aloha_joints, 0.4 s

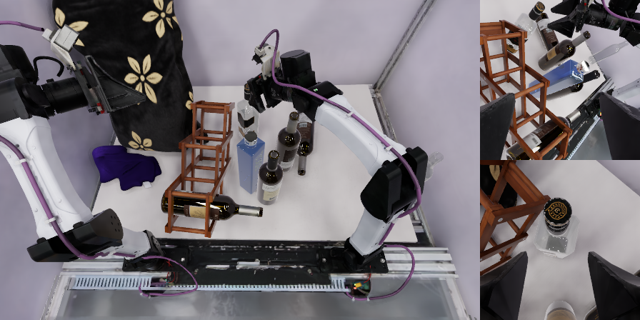R joints 29 104 99 -24 -11 -7, 444 -22 274, 65 59 -48, 68 -73 1, 64. L joints 25 84 118 -81 69 7, 275 263 453, 61 -75 -25, -50 -62 61, 84. Camera -112 13 853, 49 3 -87, 1 -100 -3
[0.441, 1.468, 2.060, -1.413, 1.213, 0.114, 0.99, 0.504, 1.814, 1.730, -0.422, -0.192, -0.124, 0.76]

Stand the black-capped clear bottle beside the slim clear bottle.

[0.441, 1.468, 2.060, -1.413, 1.213, 0.114, 1.00, 0.505, 1.818, 1.736, -0.452, -0.202, -0.124, 0.76]
